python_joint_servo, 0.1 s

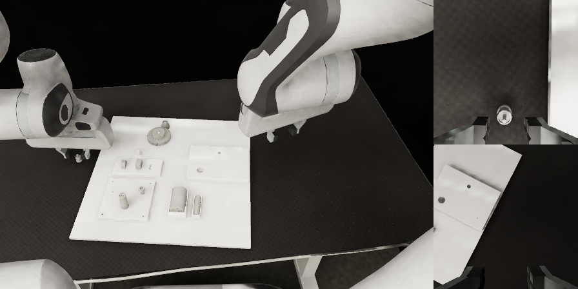R joints 14 -1 -4 -150 0 149 34, 428 -179 171, 0 0 -100, 34 -94 0, 38. L joints 14 33 -8 -128 11 159 50, 527 298 30, -1 -1 -100, -12 -99 1, 31. Camera -122 3 726, 69 -5 -73, -7 -100 0
right.servo_j([0.241, -0.011, -0.073, -2.616, 0.007, 2.603, 0.597])
right.gripper.move(0.038)
left.servo_j([0.252, 0.571, -0.134, -2.234, 0.185, 2.781, 0.873])
left.gripper.move(0.031)

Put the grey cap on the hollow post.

right.gripper.move(0.040)
left.servo_j([0.235, 0.601, -0.114, -2.220, 0.197, 2.813, 0.863])
left.gripper.move(0.032)
